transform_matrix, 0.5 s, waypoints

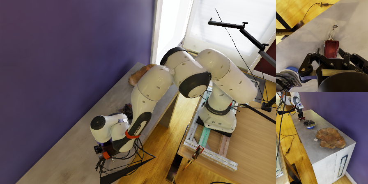R 458 470 25, 0 0 -100, 58 81 -1, 80. Camera 135 698 1032, 30 -54 -79, -88 -48 0
matrix: -0.813 0.583 -0.004 0.458 0.583 0.813 -0.005 0.470 0.000 -0.006 -1.000 0.025; gripper: 0.080

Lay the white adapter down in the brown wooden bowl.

matrix: -0.812 0.583 -0.001 0.458 0.583 0.812 -0.005 0.470 -0.002 -0.005 -1.000 0.036
